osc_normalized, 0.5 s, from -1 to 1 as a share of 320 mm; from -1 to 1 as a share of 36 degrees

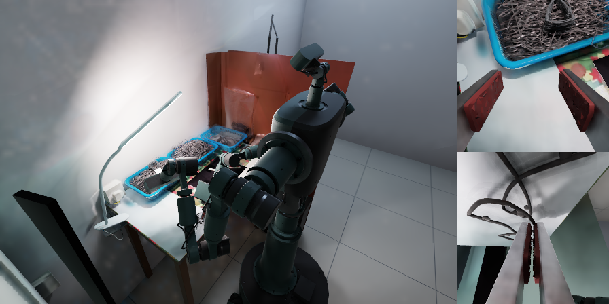R 294 239 31, -7 68 -73, -99 -11 0, 1. L 499 283 147, 61 -19 -77, -29 -96 0, 46. Camera -176 701 826, 48 -67 -56, -81 -59 0

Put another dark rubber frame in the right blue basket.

[0.012, -0.018, 0.025, 0.006, 0.017, -0.009, 1.00, 0.000, 0.000, 0.000, 0.000, 0.000, 0.000, -0.05]
